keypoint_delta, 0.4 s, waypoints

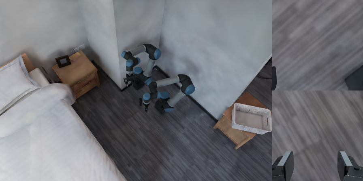R -66 2254 1355, 0 91 -42, -98 -8 -16, 45. L 124 2490 1186, 1 100 1, 1 -1 100, 85. Camera 2947, 0 87 49, 100 0 0

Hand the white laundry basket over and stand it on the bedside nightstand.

R579466542525489499548484462 L500500500
